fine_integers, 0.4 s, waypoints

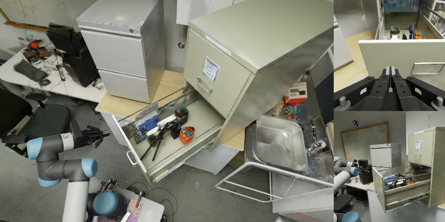R 270 64 405, 70 -51 -50, -59 -81 0, 1. Camera 20 -354 1150, 53 20 -82, 35 -94 0
27006,6435,40494,23553,-7694,13661,103

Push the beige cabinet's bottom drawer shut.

28459,5364,40474,23530,-7715,13681,0
